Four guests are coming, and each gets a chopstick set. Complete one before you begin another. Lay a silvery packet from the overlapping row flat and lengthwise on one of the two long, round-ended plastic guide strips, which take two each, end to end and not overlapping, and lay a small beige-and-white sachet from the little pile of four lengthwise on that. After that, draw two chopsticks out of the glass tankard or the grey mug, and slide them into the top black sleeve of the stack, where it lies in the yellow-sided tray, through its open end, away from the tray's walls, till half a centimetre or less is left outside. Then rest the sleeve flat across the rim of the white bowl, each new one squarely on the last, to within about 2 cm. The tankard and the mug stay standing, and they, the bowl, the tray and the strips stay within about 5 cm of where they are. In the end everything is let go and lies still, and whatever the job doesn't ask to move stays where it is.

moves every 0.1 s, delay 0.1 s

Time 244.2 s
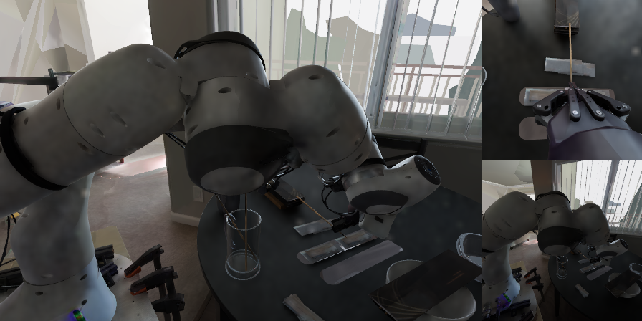C523 R571631423475581553590500543005e495520338

R498499499
R498499499
R498499499
R498499499
R499499499
R499499499
R499499499
R499499499
R499499498
R499499498
R499499498
R499499498
R499499499
R499499499
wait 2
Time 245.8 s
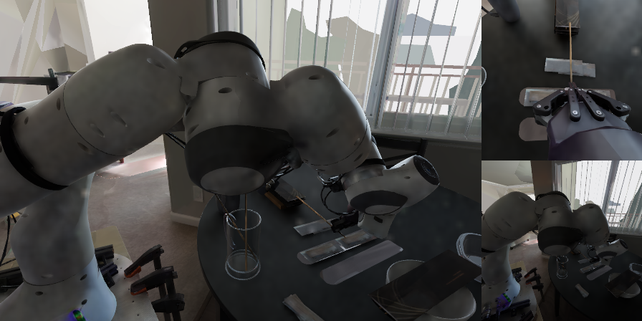C523 R571631423475581553590500543005e495520338

hold
hold
hold
hold
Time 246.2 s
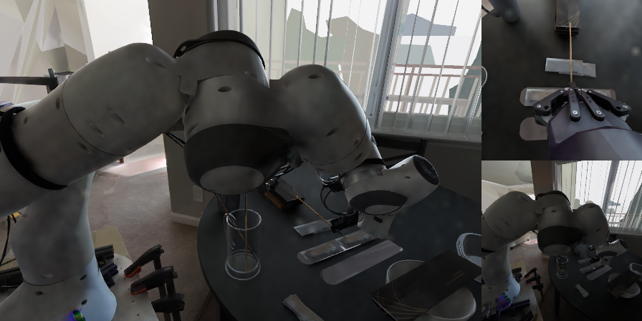C523 R571631423475581552590500543005e495520337

R502499498
R503499495
R503502495
R502504496
R501505498
R500504500
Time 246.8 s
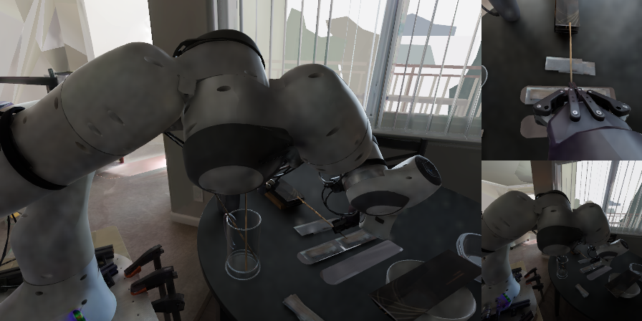C523 R571631422476582553591500542005e495520337

R500504501
R501504501
R501504501
R501504501
R501503501
R501503501
R501503501
R501503501
R501503501
R501503501
R502502501
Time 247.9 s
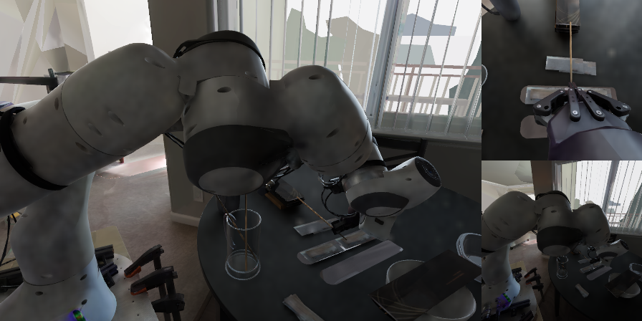C523 R571632422475581553590500543005e495520337

R502501500
R502500500
hold
hold
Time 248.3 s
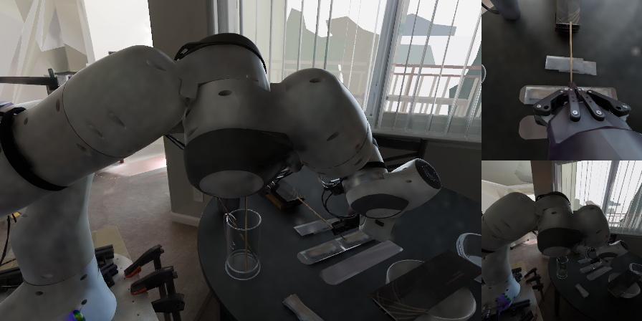C523 R571632422475581553590500543005e495521337

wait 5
R499500501
R498501502
R498501502
R498501502
R498501502
R498501501
R498501501
hold
hold
R499501502
R498502502
R499502502
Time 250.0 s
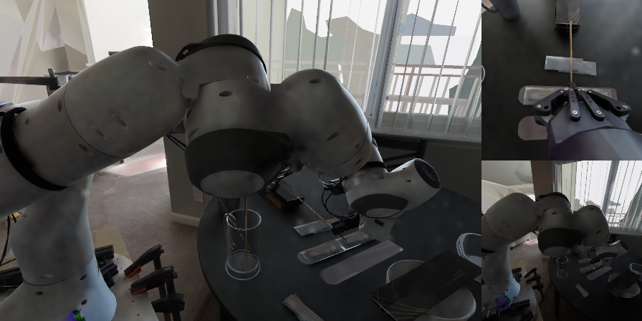C523 R571633422475581553590500543005e495521338

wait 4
R501500501
R500501502
R500501502
hold
hold
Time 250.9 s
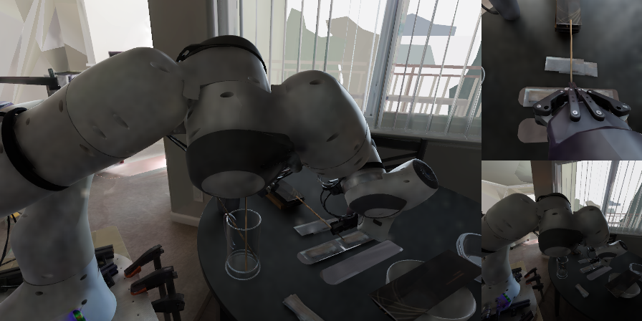C523 R570633423474581553590500543005e495522338

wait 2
R502501498
R504501495
R504500495
R504502495
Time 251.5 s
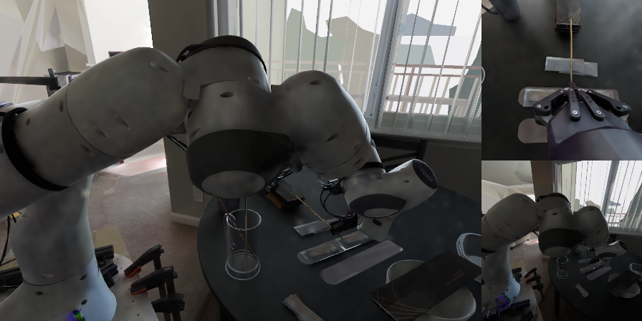C523 R570633423474581552590501543005e495522338

R503504496
R503504497
R503503498
R503502498
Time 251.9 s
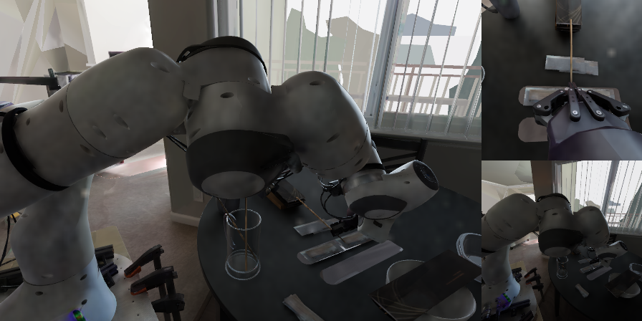C523 R570634422474581552590501543005e495522338

R503502498
R503502498
R503501498
R503501499
